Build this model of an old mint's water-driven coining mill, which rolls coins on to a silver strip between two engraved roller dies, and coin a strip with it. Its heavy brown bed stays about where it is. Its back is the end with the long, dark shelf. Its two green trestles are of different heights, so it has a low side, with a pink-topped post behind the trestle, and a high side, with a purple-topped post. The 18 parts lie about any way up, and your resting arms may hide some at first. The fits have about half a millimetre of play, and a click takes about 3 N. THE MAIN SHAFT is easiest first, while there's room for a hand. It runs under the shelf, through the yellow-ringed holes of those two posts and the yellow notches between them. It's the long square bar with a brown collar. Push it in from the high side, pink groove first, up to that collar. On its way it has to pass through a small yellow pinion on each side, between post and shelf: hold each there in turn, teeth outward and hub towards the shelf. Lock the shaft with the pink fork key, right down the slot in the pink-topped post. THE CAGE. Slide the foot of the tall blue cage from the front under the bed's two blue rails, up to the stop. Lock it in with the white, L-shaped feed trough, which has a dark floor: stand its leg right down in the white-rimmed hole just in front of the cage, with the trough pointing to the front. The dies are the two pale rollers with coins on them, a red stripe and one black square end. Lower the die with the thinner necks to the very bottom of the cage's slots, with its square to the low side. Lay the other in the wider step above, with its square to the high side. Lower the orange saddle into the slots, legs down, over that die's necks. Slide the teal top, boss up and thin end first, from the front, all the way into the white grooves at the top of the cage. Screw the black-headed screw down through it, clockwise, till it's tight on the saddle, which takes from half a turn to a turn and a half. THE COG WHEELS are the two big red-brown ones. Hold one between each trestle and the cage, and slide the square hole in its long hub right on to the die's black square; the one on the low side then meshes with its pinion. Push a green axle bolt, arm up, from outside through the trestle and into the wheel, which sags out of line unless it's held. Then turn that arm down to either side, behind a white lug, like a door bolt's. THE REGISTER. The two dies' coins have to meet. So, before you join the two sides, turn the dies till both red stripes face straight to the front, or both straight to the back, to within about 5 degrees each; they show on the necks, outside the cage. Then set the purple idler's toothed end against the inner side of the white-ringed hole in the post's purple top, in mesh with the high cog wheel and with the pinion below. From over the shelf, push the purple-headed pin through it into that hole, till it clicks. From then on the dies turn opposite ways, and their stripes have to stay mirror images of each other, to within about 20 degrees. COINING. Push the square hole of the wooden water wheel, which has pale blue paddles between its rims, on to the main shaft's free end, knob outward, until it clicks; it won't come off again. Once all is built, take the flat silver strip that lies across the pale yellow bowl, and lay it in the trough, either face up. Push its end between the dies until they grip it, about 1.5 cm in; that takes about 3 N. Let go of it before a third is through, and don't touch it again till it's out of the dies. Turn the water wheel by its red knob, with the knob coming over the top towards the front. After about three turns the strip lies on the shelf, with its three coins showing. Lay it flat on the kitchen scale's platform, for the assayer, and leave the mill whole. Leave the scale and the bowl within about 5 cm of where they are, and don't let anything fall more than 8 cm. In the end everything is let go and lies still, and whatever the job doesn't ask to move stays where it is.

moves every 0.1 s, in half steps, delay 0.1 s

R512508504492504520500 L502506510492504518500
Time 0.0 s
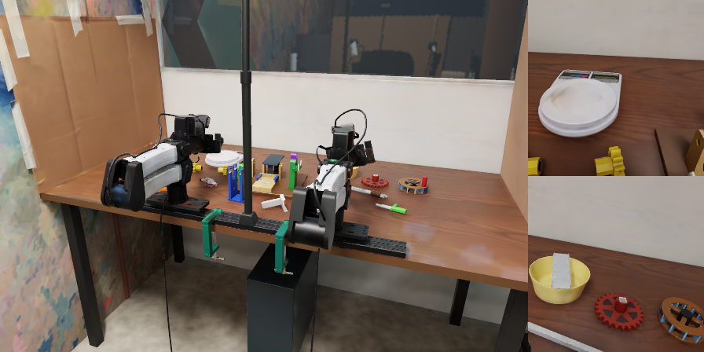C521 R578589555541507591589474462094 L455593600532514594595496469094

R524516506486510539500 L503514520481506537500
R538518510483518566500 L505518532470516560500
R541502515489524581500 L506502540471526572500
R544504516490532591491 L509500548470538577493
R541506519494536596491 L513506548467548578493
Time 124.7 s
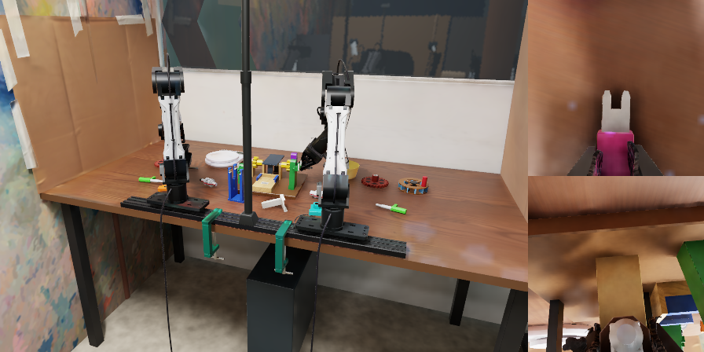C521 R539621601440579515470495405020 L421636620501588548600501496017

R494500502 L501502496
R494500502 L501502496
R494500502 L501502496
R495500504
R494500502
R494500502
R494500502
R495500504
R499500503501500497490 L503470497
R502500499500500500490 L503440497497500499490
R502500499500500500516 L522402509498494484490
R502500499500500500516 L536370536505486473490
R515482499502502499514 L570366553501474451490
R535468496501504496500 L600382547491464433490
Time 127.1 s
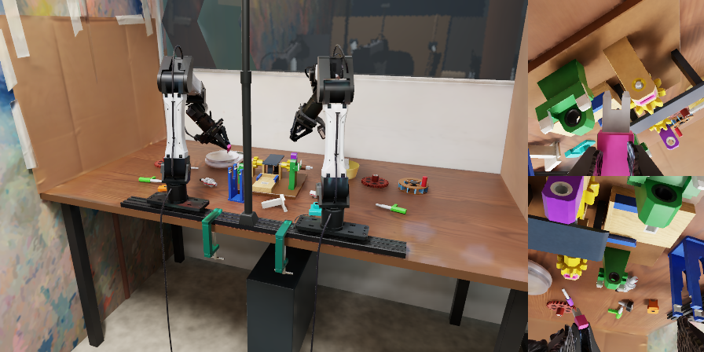C521 R527587589449585512499513401052 L472604614569572492550461577017

R429516451521430429516 L604462518416466467490
R431530457523428428511 L592482518425472474490
R433540461525426429513 L563508516445478482490
R435544468527426428508 L541526515463484486490
R434546475532426431505 L525522516481490490490
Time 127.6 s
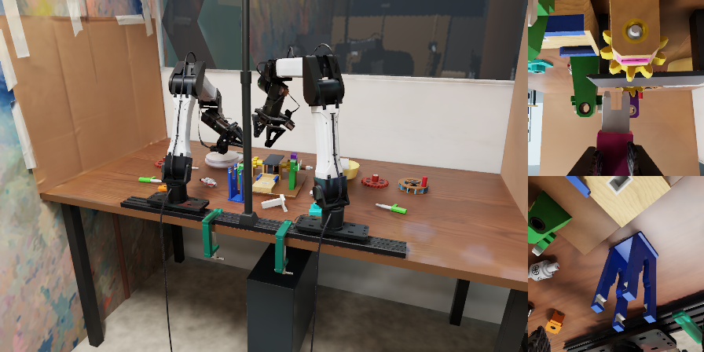C521 R500589573474597503556517419076 L488604613580553473533498595017

R433542480538428433500 L516520514488494491490
R445542494540438441500 L512510509493496492490
R457546511543450448500 L511504507495498493490
R487554534536470459500 L508500505495498493490
R513562542528486466500 L509498507498498494490
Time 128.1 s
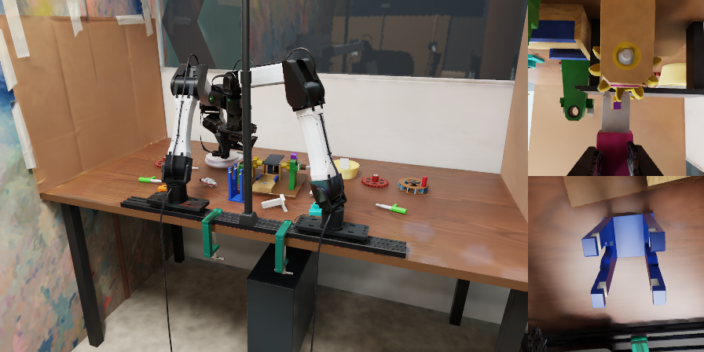C521 R479598563497599514590509457079 L490607614582551473530502595017

R536552540519498470500 L509498507498498494490
R542538529511502473500 L509498507498498494490
R537522527511502477500 L508500505
R533518526510502480500 L506498504
R532518524510502480500 L503498503
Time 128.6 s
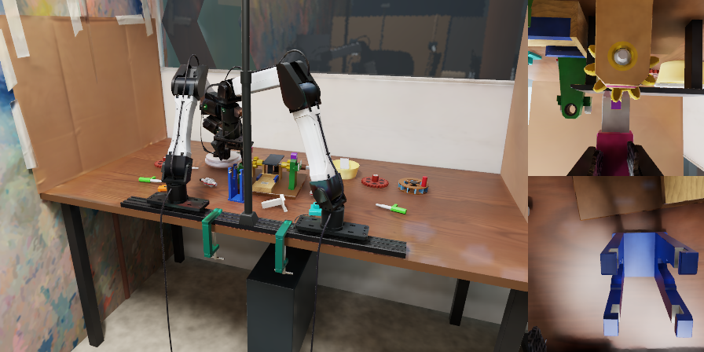C521 R478603565501598520592507461079 L491607615583549473529503596017

R532518524510502480500 L501496504
R532514523508504482500 L501498504
R526508518508502487500
R519502512505502492500
R512500509504502494500
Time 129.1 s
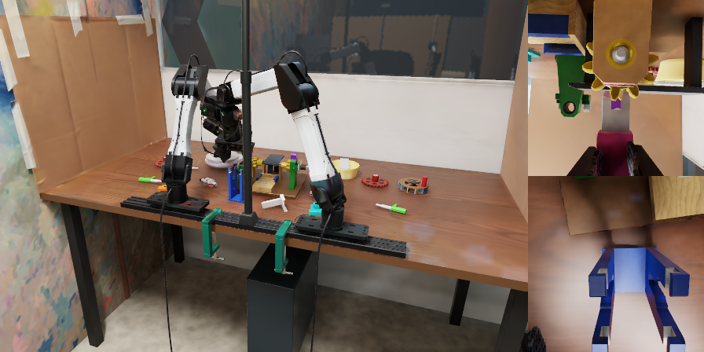C521 R481605567507597523592502462079 L491607615584548474529503596017

R508500505
R503500503
hold
hold
hold
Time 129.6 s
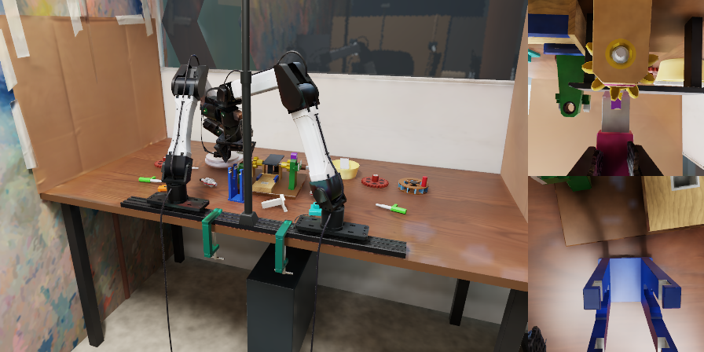C521 R482605568509596525592501461079 L491607615584548474529503596017

L501498502
L503496501503502503490
L503498501
L501502502502500506490
L496504501
L496504499
L495508498
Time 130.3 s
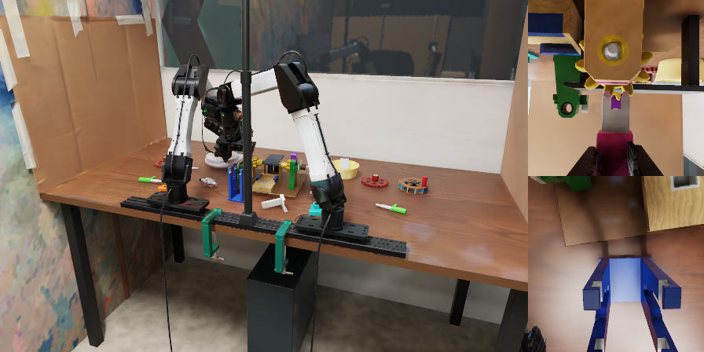C521 R482605568509596525592501461079 L492607616583549474529502596017

L494514496
L495516493497500503490
L495518491495500504490
L494522489495500504490
L495520491
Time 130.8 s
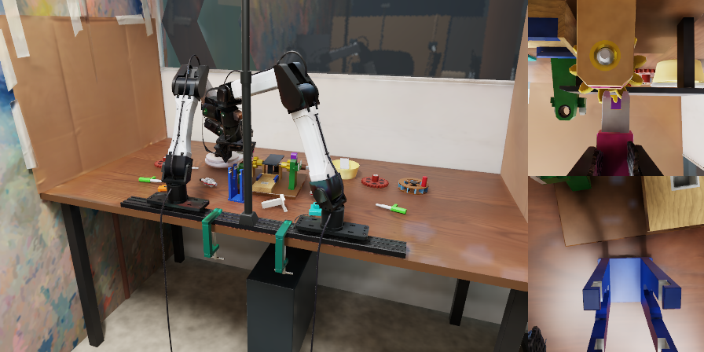C521 R482605568509596525592501461079 L492608616583549475529501596017

L495518491497500503490
L494518489
L494516489
L494516489
L494516489
L494516489
L494516489
L494516489
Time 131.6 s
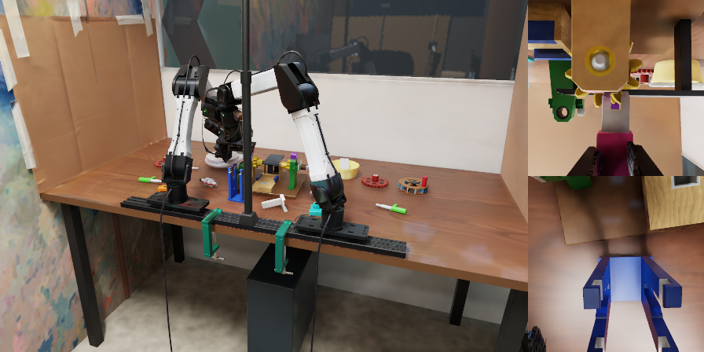C521 R482605568509597524592501461079 L492608617584548475528500596017

L494516489498502505490
L494516489498502507490
L494516489498502507490
L494516489498502507490
L496514489498502507490
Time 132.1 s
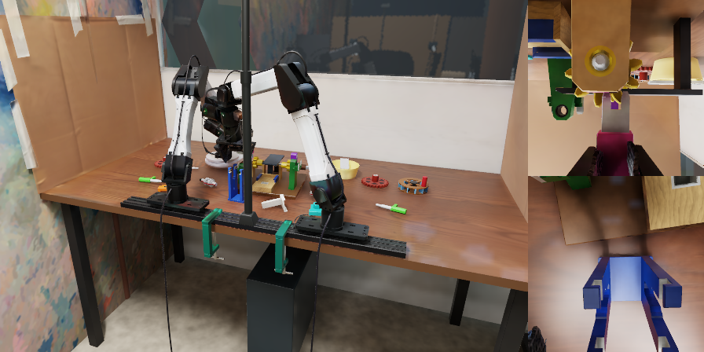C521 R482605568509597524592501461079 L492608617585547475528500596017

L496514489498502507490
L496514489498502507490
L496514489498502507490
L496514489499502509490
L496514489499502509490
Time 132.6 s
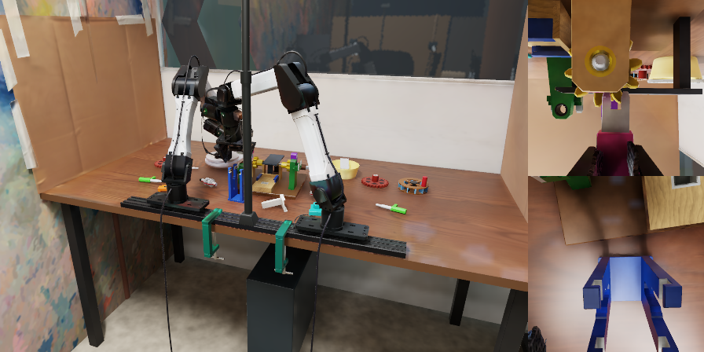C521 R482605568509597524592501461079 L492608617585546476527500596017

L494504496500502506490
L494494502501500504490
L499490503
L503488503504502501490
L499492498502502506490
L497494492501504508490
L497494491502504510490
L497494492501504508490
L498494494503504508490
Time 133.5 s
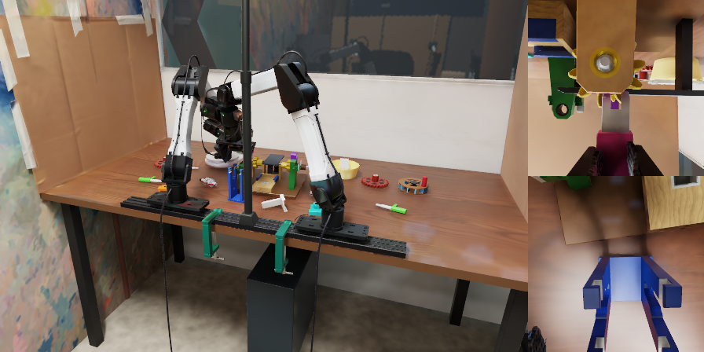C521 R482605568509597524592501461079 L492608617585547475527501596017

L498492494503504508490
L498492494503504508490
L498492494503504508490
L499494496504502505490
L499494496
L499494496
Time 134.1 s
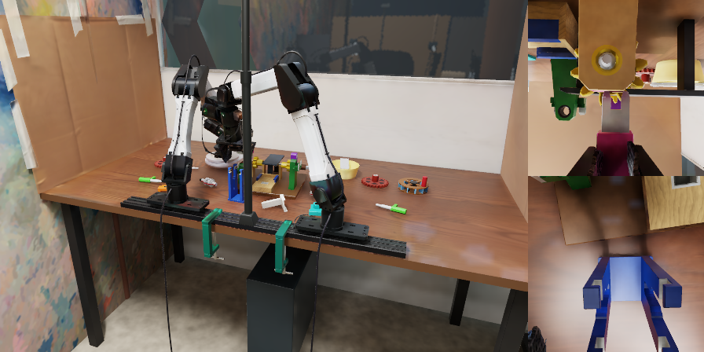C521 R482605568509597524592501461079 L492608616583549474529501596017

L497496499
L499490504
L499488504
L501490504
L503490501
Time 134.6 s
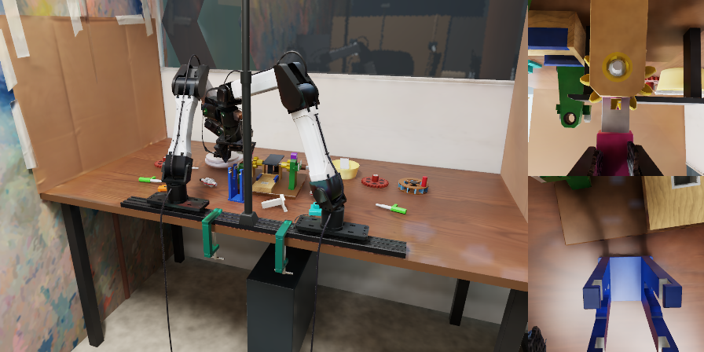C521 R482605568509597524592501461079 L491609615581552474530502595017

L503492503
L503494503
L503494503
L501496502
hold
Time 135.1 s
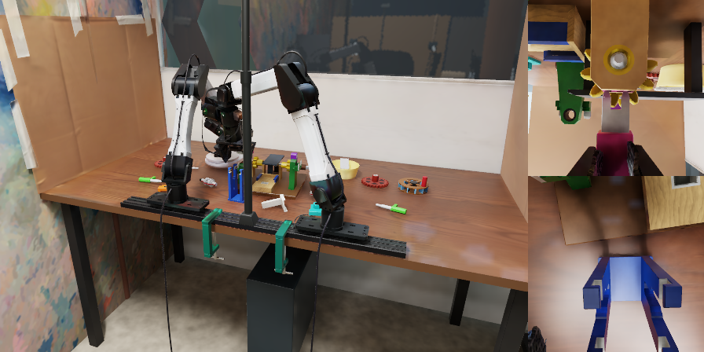C521 R482605568509597524592501461079 L492608615582551474529502596017

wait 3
L499500503
L499498503501500504490
L497500503
L498502505502498506490
L498502505
L497502503
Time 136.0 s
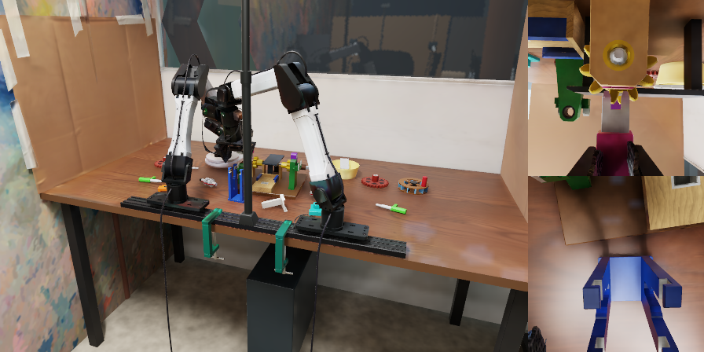C521 R482605568509597524592501461079 L492608615583550474529502596017

L496504501
L496506501
L497510499499500504490
L497514499
L499514496496500501490
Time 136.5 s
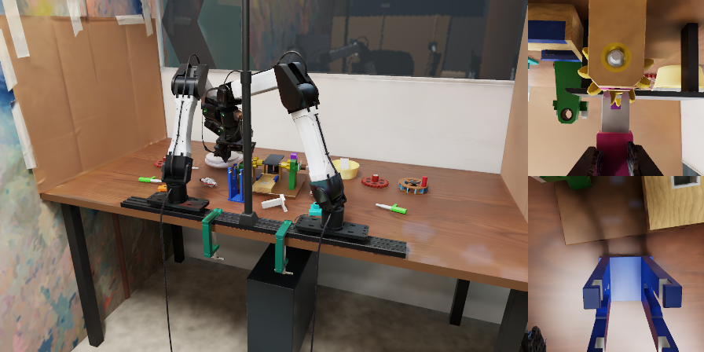C521 R482605568509597524592501461079 L491608615582552475528502596017

L499514496
L499514498
L500514500498502501490
L501514504500502500490
L501512504
L501512502
L501512502
L501512502
L501512502
L501512502
L501512502
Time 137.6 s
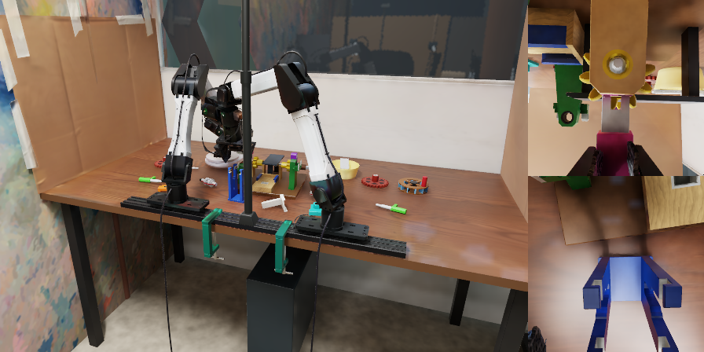C521 R482605568509597524592501461079 L491609615582552475528502596017

L501510502
L501506502
hold
hold
hold
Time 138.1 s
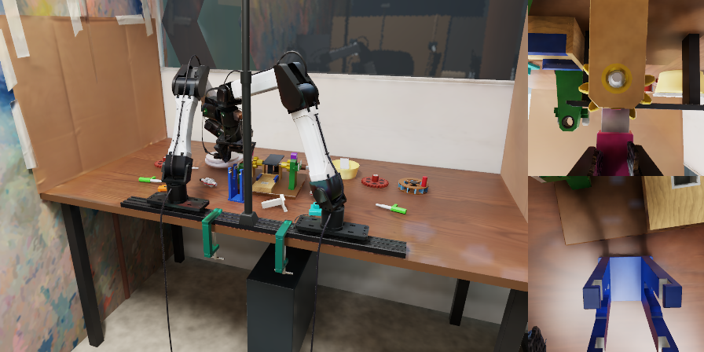C521 R482605568509597524592501461079 L491610615582552474529502596017

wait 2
L500504500
L500510500500500500490
L499516496
L499520496
L499524496
L499522496
L497524497499500503490
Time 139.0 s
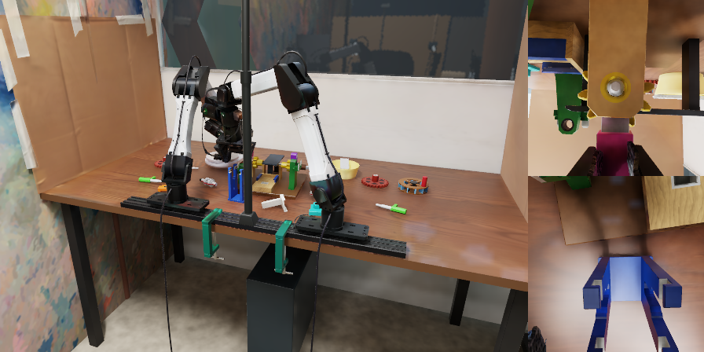C521 R482605568509597524592501461079 L491611615582552474529503596017

L495528498500500506490
L495526498
L495526498
L495526498
L495526498
L495526498
L495526498
L495526498
L495526498
L495526498
L495526498
L495526498
L495526498
L495526498
L497514499501500504490
L500502500
L499504496
L498508490499500503490
L495510493
L492510496499498503490
L491512499
L489512500
L490512502
L491512503501498504490
L494514502501500504490
L498514501
L501510502
L502508499
L502508499
L503506497501500502490
L502508495
L502508493
L496510495499498503490
L492510495
L490510495
L489512498
L490512497499500504490
L492514496
L494514496
L498514494
L499516496499500503490
L499518496
L497522497
L495524498502500506490
L495524498
L497524497
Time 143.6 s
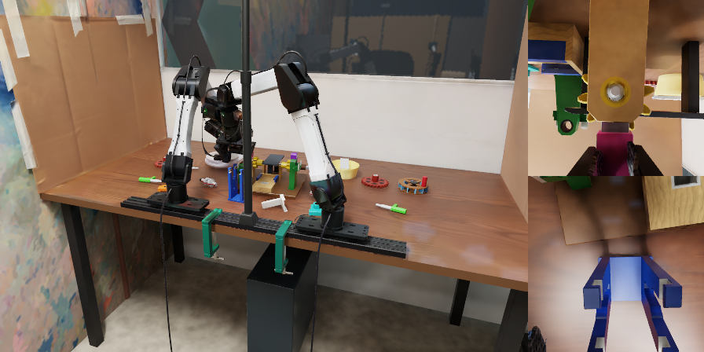C521 R482605568509597524592501461079 L491612615582552474528503596017

L497524497
L497522497
L497522497
L495522498
L495522498
L497522497
L497522497
L497522497
L495522498
L495522498
L497522497
L494522496503502508490
L494522496503504509490
L490530497503504514490
L489536498502502516490
L489538498500502517490
L486538497500502513490
L484538497500502506490
L486538497502502512490
L490538497504502518490
L489536498504502516490
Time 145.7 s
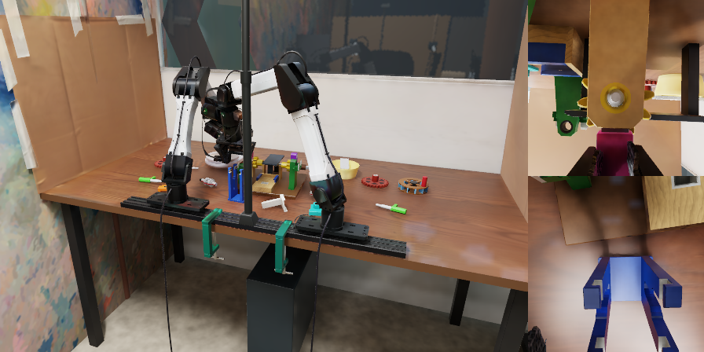C521 R482605568509597524592501461079 L491613615582551474528503596017

L487536498502502512490
L487534498502502512490
L487532498502502512490
L487532498502502512490
L487532498502502512490
L487532498502502512490
L487532498502502512490
L487532498502502512490
L487532498502502512490
L487532498502502512490
L487532498502502512490
L489532498502502512490
L489532498502502512490
L487532498502502512490
L487532498502502512490
L489532498502502512490
L492522501503502509490
L496512501503502508490
L498510501501500504490
L500506500
L500506500
L500506500
L500506500501500502514
L500506500501500502514
L500506500501500502511
L502498493
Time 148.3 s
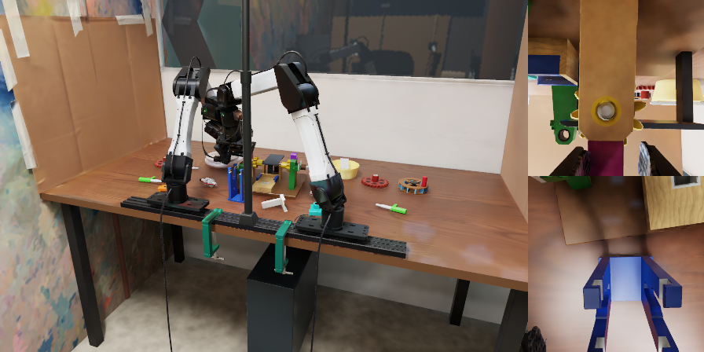C521 R482605568509597524592501461079 L491614616581553475528501596029

L504494492
L504494494
L504494494
L502494495
L503494497
L503496497
L501496497
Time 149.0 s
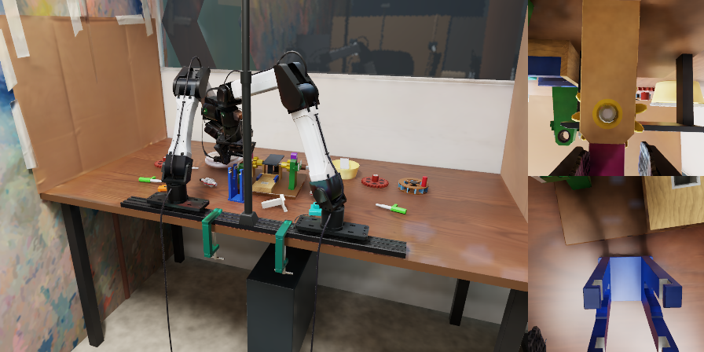C521 R482605568509597524592501461079 L491614616581553475528502596029

hold
hold
hold
R506500504 L484490504
R511500507499502498500 L467484510
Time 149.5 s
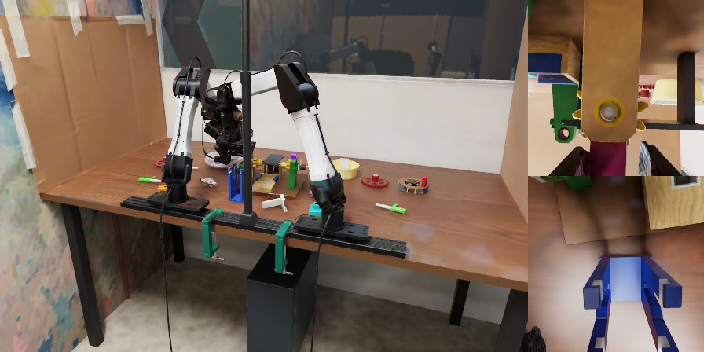C521 R482605568509597524592501461079 L491614616581552474528504596029

R513500506 L443468525507496502500
R508500505 L421458541515492501500
R505500502 L396450536526490514500
L379444525539488524500
L368440501550496546500
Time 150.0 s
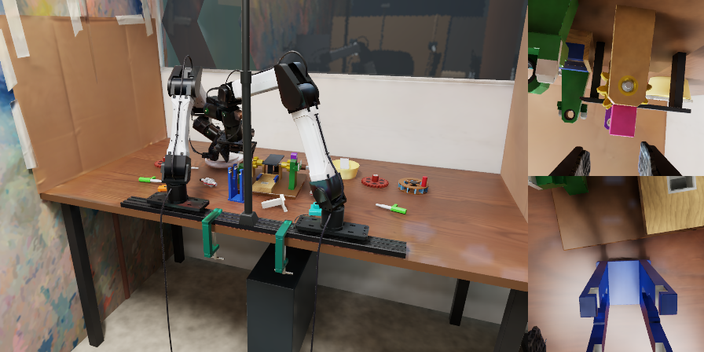C521 R483605569509597524592501460079 L478609617582553479520508598029

L361444476554500561500
L358462454549506576500
L351474446546506586500
L345480443540504592500
L341478443535502596500
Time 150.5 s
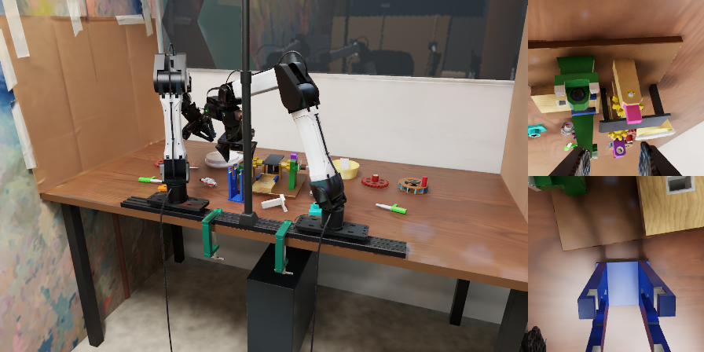C521 R483605569510597524592501460079 L453596612557582504518482597029

L342476444528500594500
L342476446523496594500
L362480454517496581500
L383482457511494571500
L416490475505498549500
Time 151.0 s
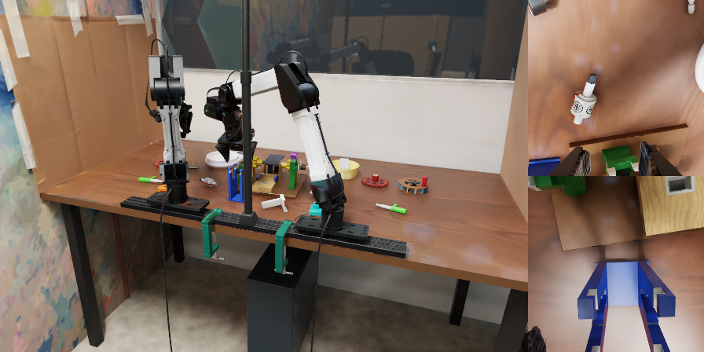C521 R483605569510597524592501460079 L430590602512597523526475593029

L442494487501498533500
L462496495499500522500
L471496498500500517500
L474496499501500515500
L476496498500500513500
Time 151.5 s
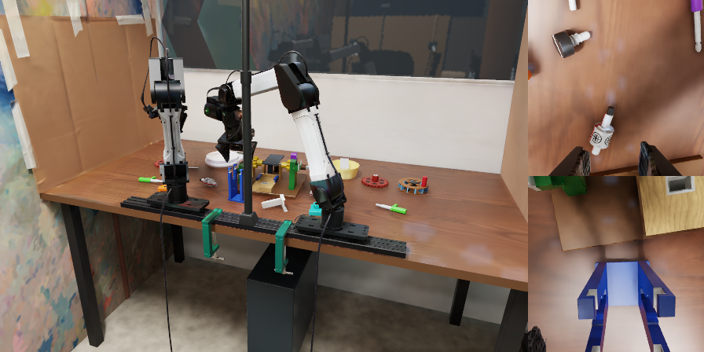C521 R483605569510597524592501460079 L424589599500597524528477593029

L480496499502500510500
L487496500501500508500
L494496500
hold
hold
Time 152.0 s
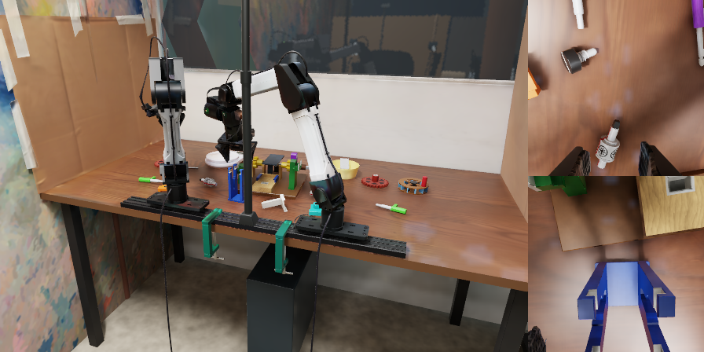C521 R483605569510597524592501460079 L421589599494597523529479593029

hold
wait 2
R503522501
R503540503497500499500
R507550502
R505538502
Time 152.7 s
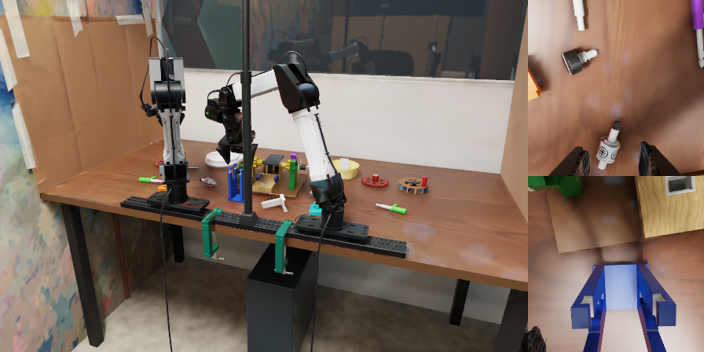C521 R484608569510597524592501460079 L421589599494597524529479593029

R503540501
R501542502
R503544501
R504542501494500496500
R503538501
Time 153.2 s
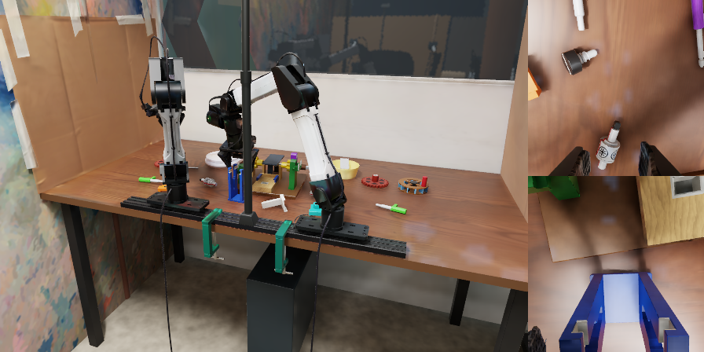C521 R484613570510597524592500460079 L421589599494597524529479593029

R501532502
R498530501497498499500
R496532501
R498532501498498501500
R499528498
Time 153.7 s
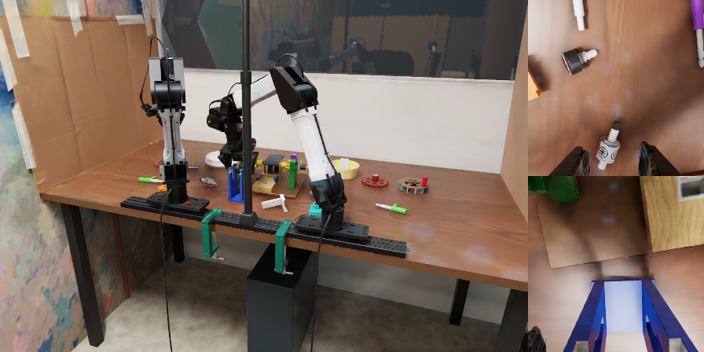C521 R484615571510596524592501460079 L421589599494597524529479593029

R501522497
R499518498
R499518496
R499518496
R501516496
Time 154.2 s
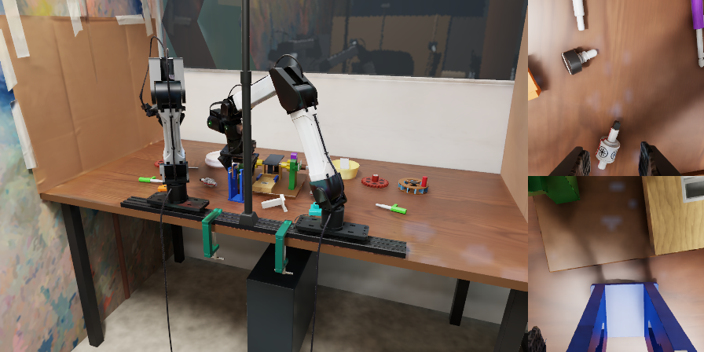C521 R484617572510596525592501460079 L421589599494597524529479593029

R499512496
R497506497
R497502499
hold
hold
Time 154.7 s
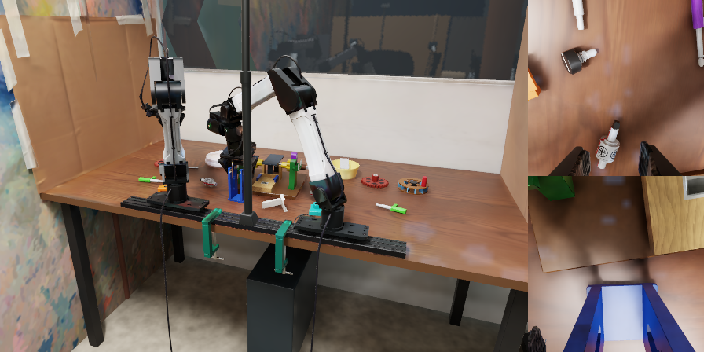C521 R484619571510597524592500460079 L421589599494597524529479593029

hold
hold
R500500500500500500460
R500500500500500500460
R500500500500500500460
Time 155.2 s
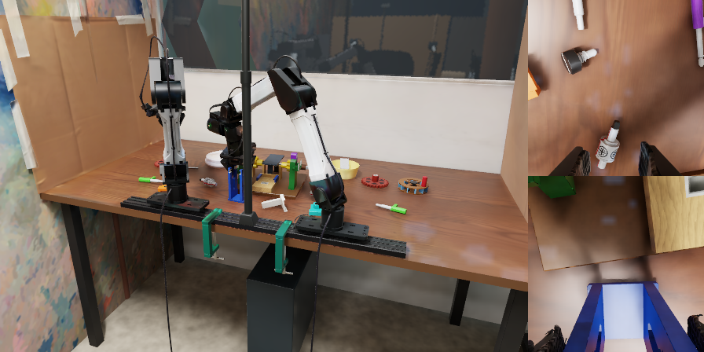C521 R484619571510597523592500460056 L421589599494597524529479593029

R500500500500500500460
R500500500500500500460
R502500499500500500460
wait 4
R501476497
R501450497
R506418504
